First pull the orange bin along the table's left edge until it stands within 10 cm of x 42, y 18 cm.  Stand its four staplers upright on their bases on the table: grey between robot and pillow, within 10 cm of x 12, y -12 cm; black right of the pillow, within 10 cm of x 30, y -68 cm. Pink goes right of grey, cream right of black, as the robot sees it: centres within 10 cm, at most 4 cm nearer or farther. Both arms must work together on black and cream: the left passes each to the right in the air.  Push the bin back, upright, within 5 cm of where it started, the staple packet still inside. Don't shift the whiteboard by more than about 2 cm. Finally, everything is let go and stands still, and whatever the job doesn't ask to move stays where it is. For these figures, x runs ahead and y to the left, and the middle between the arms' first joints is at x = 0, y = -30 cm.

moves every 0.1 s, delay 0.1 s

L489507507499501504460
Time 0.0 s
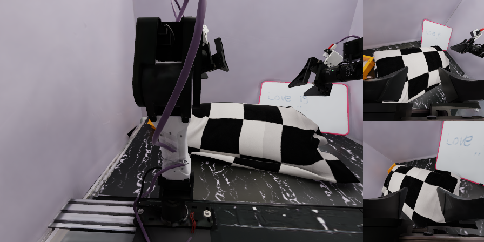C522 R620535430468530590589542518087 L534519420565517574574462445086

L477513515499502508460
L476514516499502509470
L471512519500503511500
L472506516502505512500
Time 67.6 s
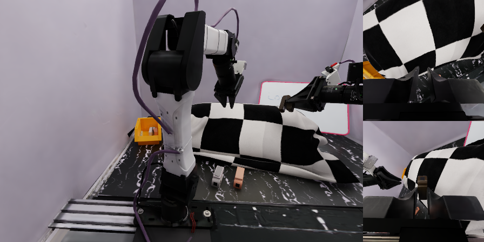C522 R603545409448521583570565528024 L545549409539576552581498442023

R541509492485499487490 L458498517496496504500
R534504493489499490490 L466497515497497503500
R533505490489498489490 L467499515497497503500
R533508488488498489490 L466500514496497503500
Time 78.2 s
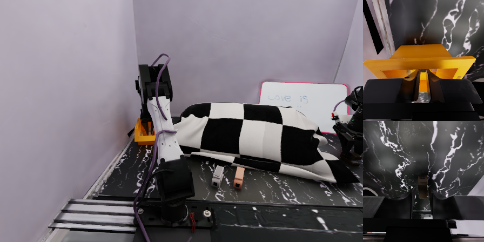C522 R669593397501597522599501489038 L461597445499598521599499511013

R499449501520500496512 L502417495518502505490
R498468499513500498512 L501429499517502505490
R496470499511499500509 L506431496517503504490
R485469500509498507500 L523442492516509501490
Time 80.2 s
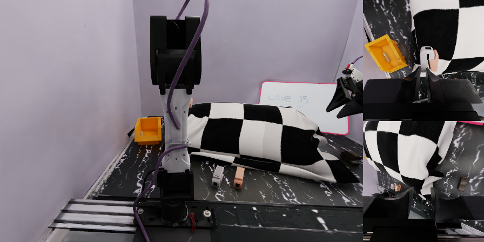C522 R634552399458569559587549506050 L506553424523578559595494470013

R465483511514499512500 L540483496515508496490
R464483512515500513500 L540483496515507496490
R458484511516499514500 L546485493515508496490
R466483511515500512500 L540486495514507496490
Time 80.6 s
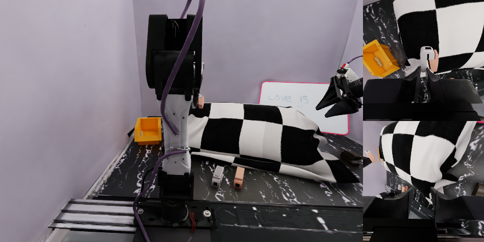C522 R623551399450559563582557511050 L517552419530573561592494462013

R466481514516501512500 L538484496515506496490
R465481515517502512500 L537484496515505495490
R460483513518502512500 L543485493515506495490
R468482513516503510500 L539485495514506495490
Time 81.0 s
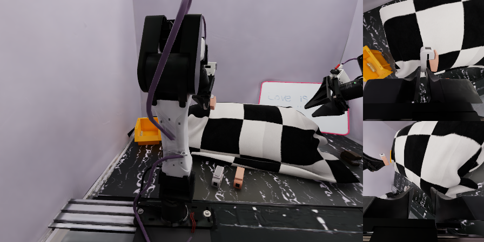C522 R612550399443549566575563518050 L528552415536569563589494455013

R469479515518504511500 L538483496515506495490
R469477516519505513500 L538483496515505495490
R462479514520504514500 L544484493515506495490
R469478513517503512500 L539484494514506495490
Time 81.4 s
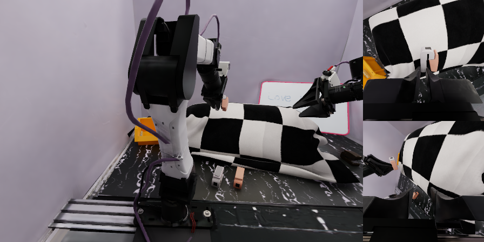C522 R601550399439538569570567524050 L539551410541565564585496448013

R467473514519504514500 L535483497514505494490
R464473516520505515500 L530483499514503494490
R459478513520504516500 L532483497513503493490
R456478512520504517500 L526483498512503494490
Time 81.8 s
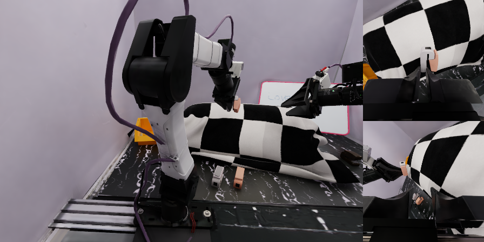C522 R589549400435525572563570533050 L549551407546561564582498443013

R462473513520505517500 L517483502511501494490
R466468512520505517500 L507483506510499494490
R473467511518505517500 L505484506509499494490
R483469509516505514500 L505485505508500495490
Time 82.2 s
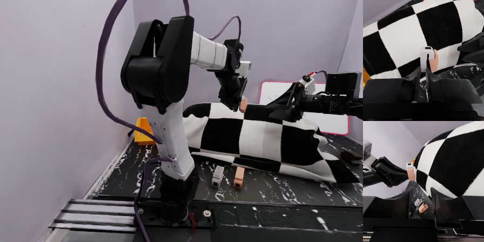C522 R577548402433511574557571541050 L552550406547559565581499442013

R488473507513505513500 L505485505508500495490
R489476505512504511500 L505486505507500495490
R489479504511503510500 L505489505506500496490
R489482503509503509500 L505492504504501497490
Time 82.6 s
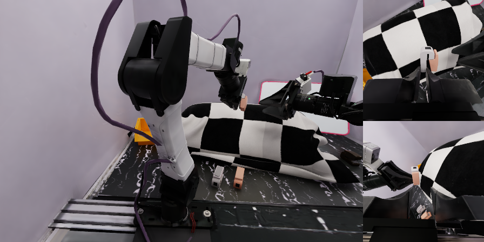C522 R572545403434501575553572545050 L552548407549555568582499442013

R491483503508503509500 L504496503
R492482502508502509500 L503499501
R492482502508502509500
R492482502508502508500 L501502499
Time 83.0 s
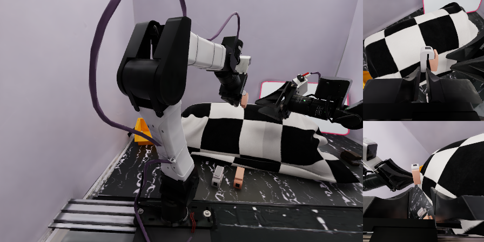C522 R570545404434497575551572547050 L553546408550552569582499442013

R494482501507502507500 L500503499
R497482501507502507500 L500503499
R500481501506502506500 L500503499
R500482501506502506500 L500503499
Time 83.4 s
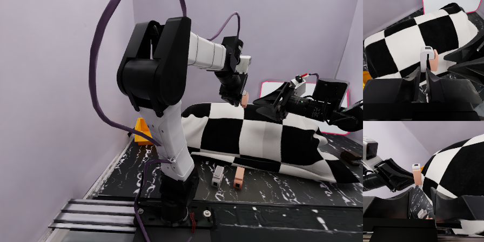C522 R568544404435494575550572549050 L553546408550552569582499442013

R500485501505502505500 L500502499
R500485501505502505500 L500502499
R500487500504501505500 L500502499
R500490500503501503500 L500502499
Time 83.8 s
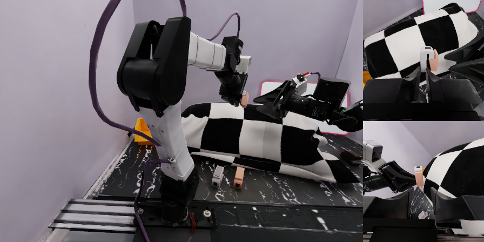C522 R568542404436490576548572550050 L553546408550552569582499442013

R500494500 L500502499
L500502499
L500502499
L500502499
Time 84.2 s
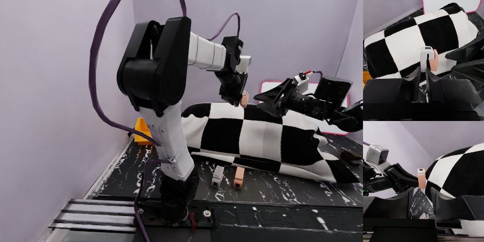C522 R568540404436488576547572551050 L553546408550552569582499442013

L500502499
hold
hold
hold
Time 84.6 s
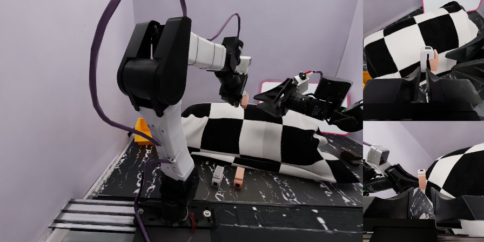C522 R568540404436488576547572551050 L553547407550553569581499442013

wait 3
R500499497500500500494 L508499495501503500490
R501498495500500500494 L514499490501505500490
R501498495500500500495 L515499489501505500490
R502498496 L514499490501505500490
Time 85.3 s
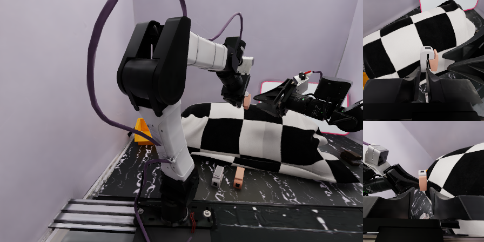C522 R568540403436488576547572551044 L556547405553553566579499438013

R503498498 L510499492501504500490
R503499498 L509499493500503500490
R503499498 L508499494501503500490
R503499498 L505499496
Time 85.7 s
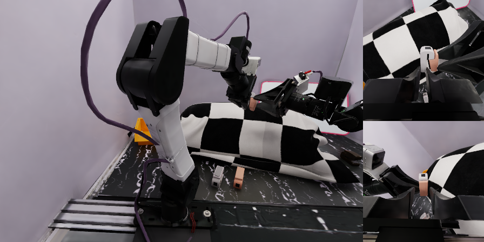C522 R568540403436488576547572551044 L560547402556553564576499435013

R503499498 L504499497
R503501499 L505499497500501500490
R501504500 L506499496501502500490
R501505500 L506499496
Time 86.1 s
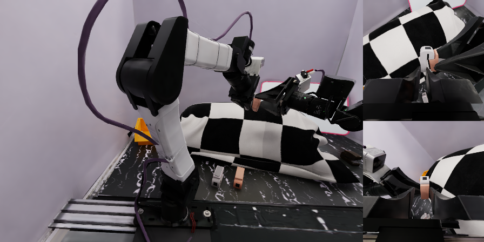C522 R568539402436487576547572551044 L562547400558553562574499433013

R500503500 L503498498
R500502501
L499498502
L498498502
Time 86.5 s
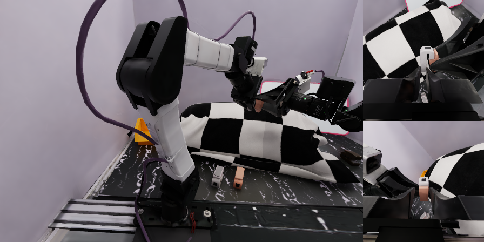C522 R569539402436488576547572551044 L563547399559553561573499431013

R500500501500500500460 L498498502
R500500500500500500460 L499498502
R500500501500500500468 L499498502
R499498499501499500476 L499499502
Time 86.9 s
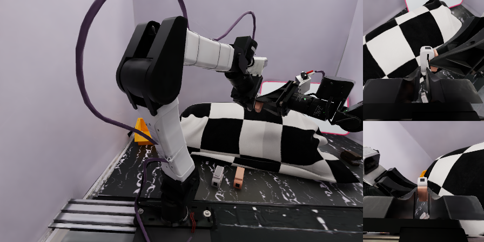C522 R569540403437489577548572550025 L563547399559553561573499431013

R499498499501499500476 L499499502
R499498499501499500476 L499499502
R499498500 L499499502
R499498499 L499499502
R499498500 L499499502
R499498500 L499499502
R499498499 L499499502
R499499499 L499499502
R499498499 L499499502
R499499500 L499499501
R499499499 L499499501
R499499499 L499499501
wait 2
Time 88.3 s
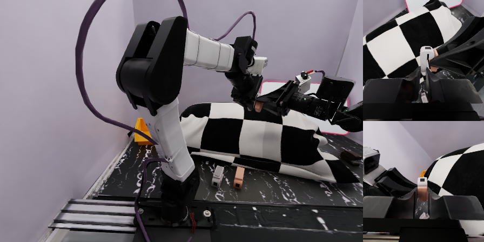C522 R569540403437488577548571551025 L563547399559553562573499431013

hold
L499500501500500500514
L499500501500500500506
L500500500500501500505
L501502497498502500500
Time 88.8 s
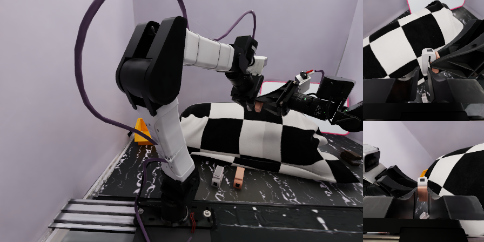C522 R568540402436488575548571552025 L563546400558552563574500433019

R501500502 L501502497498502500500
R501500502 L501502497
R501500502 L501502497
R510499511499505501490 L501502497
R520499520499508501490 L500502498
R534501521496509497490 L500502498
R546503520493509494490 L500502498
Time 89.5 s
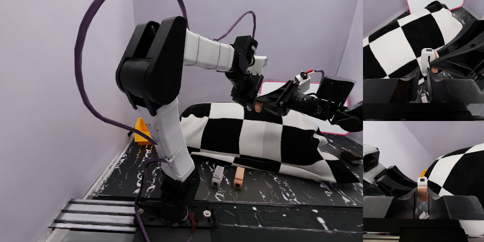C522 R571540405438489577549571550025 L563546400558552563574499432018

R546503513491507492490 L500502498
R546502502490503490490 L489503502499499501527
R544509497487501487490 L478503506499497501527
R544516496485500485490 L470503510499495501520
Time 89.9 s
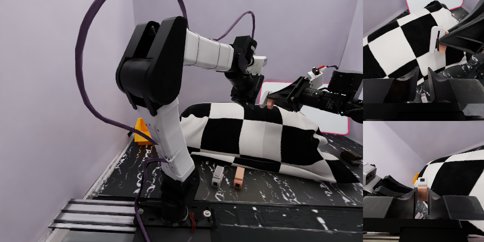C522 R586539408443498582558570541025 L561546401558552563575499433044

R545516496484500484490 L463504510499494501500
R543512495484499484490 L461505509499494502500
R543510494485499485490 L458507510498494502500
R530507493489498488490 L471507505498497502500
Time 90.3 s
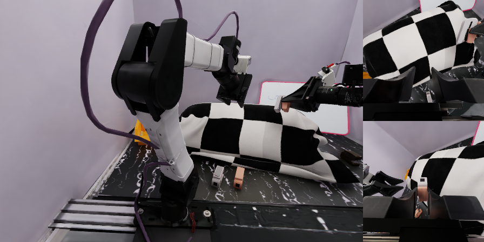C522 R600543409447517583568567530025 L548546406551552569581498441045

R530509492488498488490 L471507505498497502500
R532510491487498488490 L470508505498497502500
R540506493487499487490 L462508509498495502500
R534502494491500490490 L470506507498496502500
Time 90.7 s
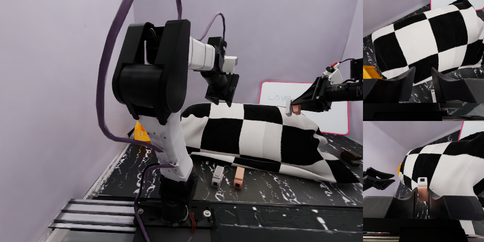C522 R610546408450532580575563522025 L538547410545553572585498448045

R532504492490499489490 L472506506498497501500
R532507490489498488490 L472506506498498501500
R540507491487498487490 L464506509498496501500
R533505494490499490490 L471506507499496501500
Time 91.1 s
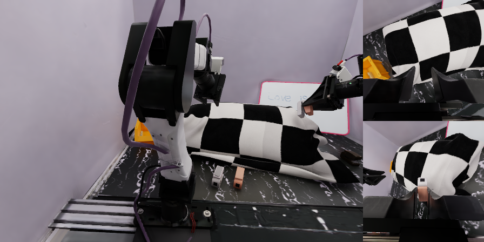C522 R620547408455544578581556515025 L526548414539554574589498454045

R532510491489498489490 L474506507498497501500
R532513488487498489490 L474507509498498501500
R540513488486498487490 L465508513498496501500
R533508491490500490490 L472507511498496501500
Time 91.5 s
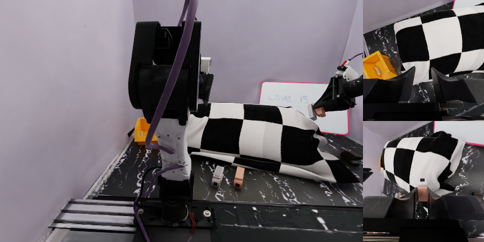C522 R631550407461556573587549509025 L516549417534555577592498461045

R532511489489499490490 L474504511498497501500
R532514487488498489490 L474500512499498501500
R541516488487499487490 L466500516500496501500
R534512490490500490490 L472498514500496501500
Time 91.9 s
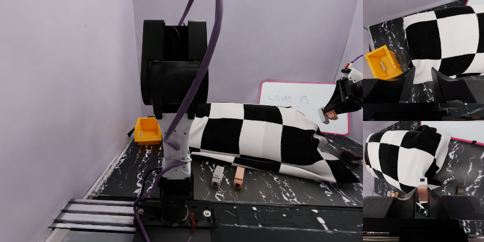C522 R641554406468567567591540504025 L505552421528557577595497468045

R533515488489500490490 L474499514501496501500
R534516487489500489490 L474499516501496501500
R542519489487501487490 L465500520502493501500
R536515489490502489490 L471498518502494501500
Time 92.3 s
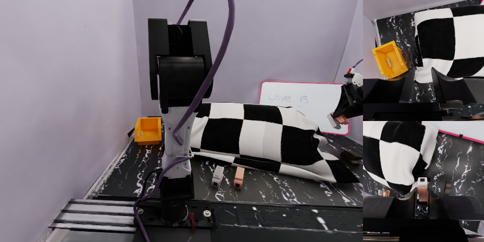C522 R651560404475575561595532500025 L496555424521560577597497476045

R535518488489502488490 L474501519503493502500
R535519487489501488490 L475502521504492502500
R541523487488502487490 L467505525504489503500
R536520488489503489490 L470505522504489503500
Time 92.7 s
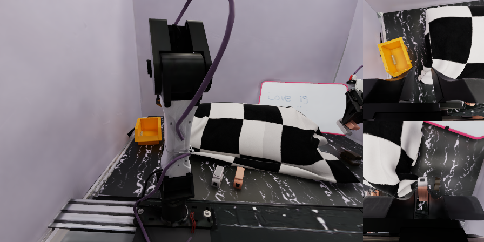C522 R661567403484583554598522497025 L488558427515561578599497483045

R536520488489503488490 L473510521503487503500
R535519488489502488490 L478511519503486502500
R537521487489502488490 L478515519503485502500
R536521488489503489490 L479521515501485501500
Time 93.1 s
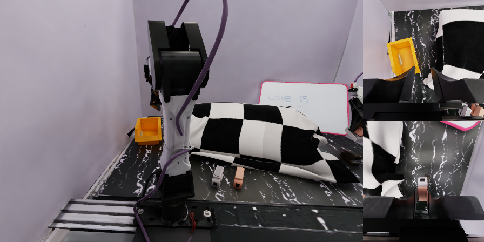C522 R670573401493588546599511493025 L482561432505560580600500494045

R526513489492502492490 L485517511500489501500
R522510491494502493490 L486513509501490500500
R519509492494502494490 L488510509502491501500
R520510492494502494490 L488511509502491500500
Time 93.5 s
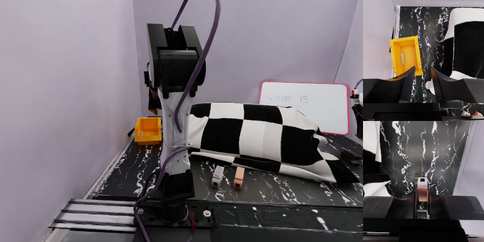C522 R677577400500591542600504492025 L478566434498561579600500502045

R518511491494502495490 L490513507500492500500
R516509491495502495490 L491512507500493500500
R514507491495502496490 L492510506500493500500
R513508490495502496490 L492509506501493500500
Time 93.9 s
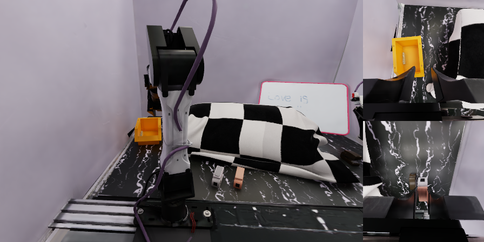C522 R680579400504592539600499492025 L476568435494561579600501507045

R513510489494502497490 L492510505501493500500
R512509489494502497490 L493510505501494500500
R510508489495502498490 L495509504500495500500
R507506489496502499490 L496506504501496500500
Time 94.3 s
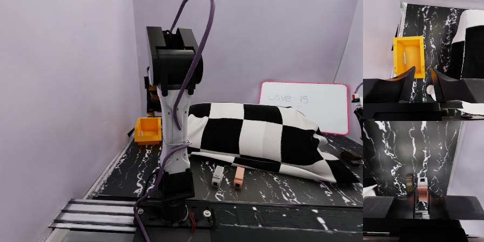C522 R682581400506592538600497492025 L475570436491561579599501510045

R505504490496502500490 L497505503
R504504489496502500490 L498504503
R503504489496502500490 L498504502
R503504489496502500490 L499504502
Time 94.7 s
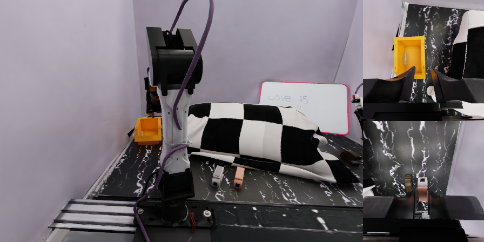C522 R683581400507592538600496491025 L475570436490561579599501512045

R503505489496502500490 L499503501
R501504490496501500490
R499504492496500501490
R498502495
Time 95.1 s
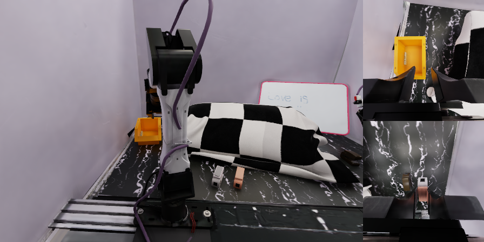C522 R684582398508593535599495490025 L474571437489560579599501513045

R498501497
hold
hold
hold
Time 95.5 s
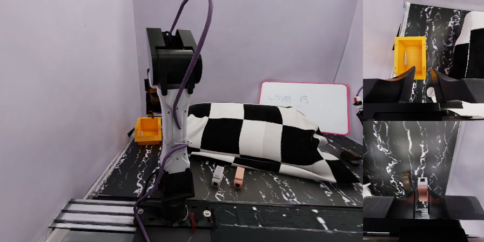C522 R684582397507594534599496490025 L474571437489560579599501514045

R500499502
R500499502
R500499502
R500498502
R501498502
R501498502
R502511504497501501490 L501511500496501499500
R503524505493501503490 L501521500494501499500
R503533506490501505490 L501529500492501498500
R503531507490501505490 L501529500492501498500
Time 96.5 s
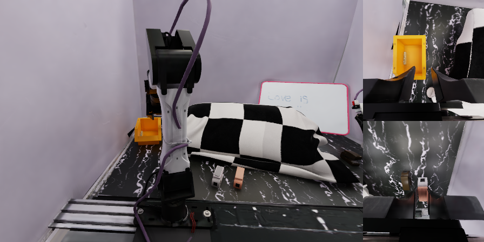C522 R684589396503597525600499490025 L474576437489564577599500513045

R503518509495501503490 L500521499494500499500
R503511509497501501490 L500516499495500499500
R502508507498501501490 L500513499496500499500
R502509505498501501490 L500513499496500499500
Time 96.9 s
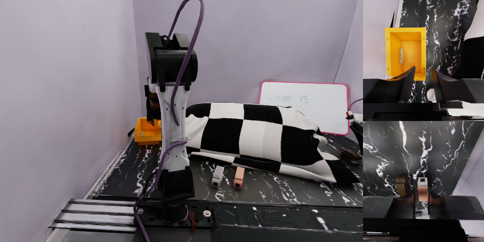C522 R684596397500598518600502490025 L474581436490568573599499513045

R502508504 L500511499496501500500
R501503504 L500509500497501500500
R501499505 L500509500497500500500
R501499505 L500510500497500500500
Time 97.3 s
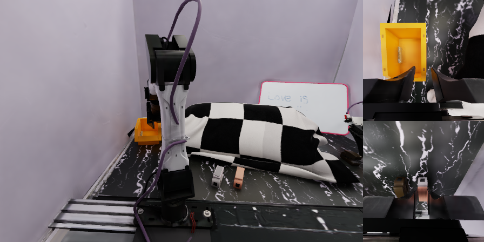C522 R684598396499599516599503490025 L474584436491570571599499513045

R501499505 L500510500497500499500
R501499504 L499509500497501499500
R501499504 L499505500
R501499504 L500502501
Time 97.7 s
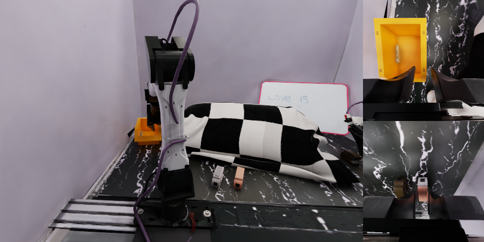C522 R684598397499599516599503490025 L475588436492572569599499513045

R501499503
R501499503
R501499502
hold
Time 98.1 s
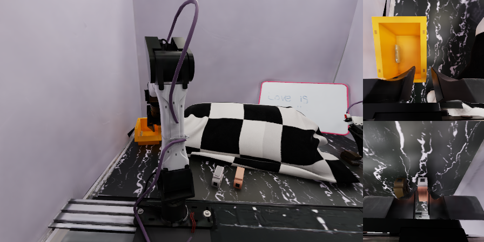C522 R684598398499599517599503490025 L475588436492572569599499513045

hold
L500498501
L500498501
L500497502
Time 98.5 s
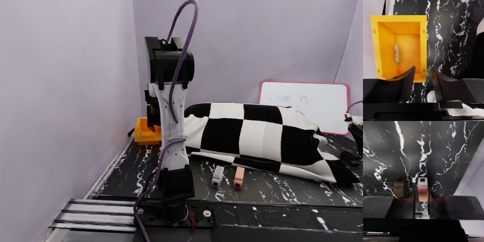C522 R684598398499599517599503490025 L475588436492573568599499513045

L500497502
L500497502
hold
hold
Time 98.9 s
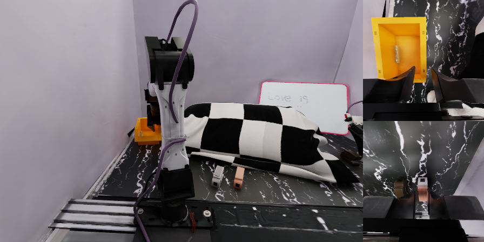C522 R684598398499599517599503490025 L475588436492572569599499513045

hold
R500499500499499500514 L500499500500499501460
R500500500499500500514 L500499500500499501460
R500500499499500500513 L499499500500499501466
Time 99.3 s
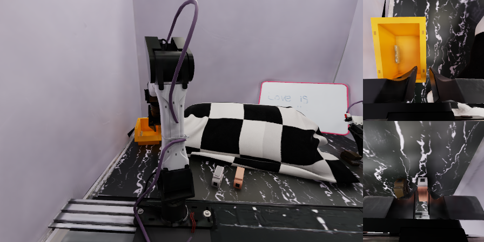C522 R685598398500598518599502490036 L475588436492572568599499512013

R499501497 L498499500500499500487
R498502496 L498499500500499500487
R498502496 L499500500500499500487
R498502496
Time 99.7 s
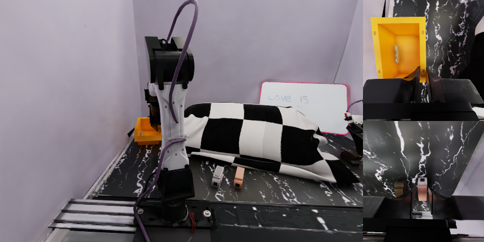C522 R685597398500598518599502490038 L475588436492573568599499512014

R499490497503500499500 L502499504500503500490
R500479498507500497500 L503499507500507500490
R500467499511500495500 L505499513500512500490
R499458499514499494500 L508499517501516500490
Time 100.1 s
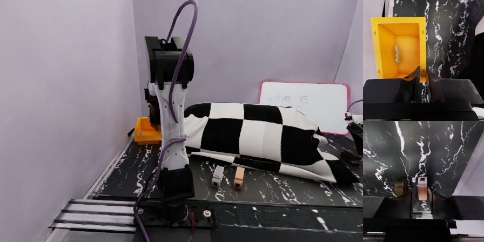C522 R685595398501598520599501490038 L475587437494573568600499510014

R498455499515499493500 L511499518501519500490
R498459497514499494500 L512499518501520500490
R494462493513499494500 L512499518501521500490
R492464490513499494500 L512499518502521499490
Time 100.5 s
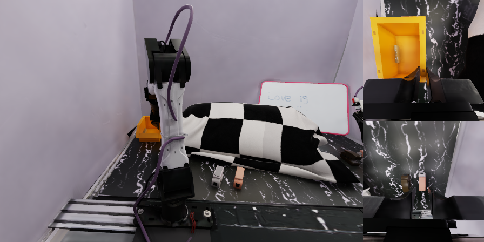C522 R685581400508593535599495490038 L476588443504573568600499495014

R488464487513499494500 L512499518502522499490
R487463486514500494500 L512498517502522499490
R489475490510500496500 L511499517501522499490
R492488495506499498500 L511498517501521499490
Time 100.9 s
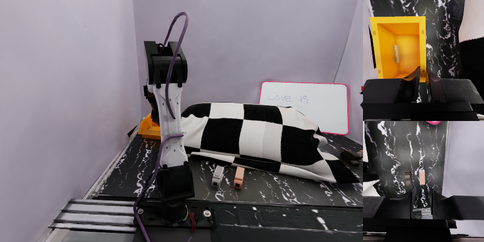C522 R683569396514587548599490488038 L479588448516573566597499477014

R495500499 L510498517501521498490
R496506499 L510498516501521498490
R496506500 L510498517501522498490
R496505500 L510499515501521498490
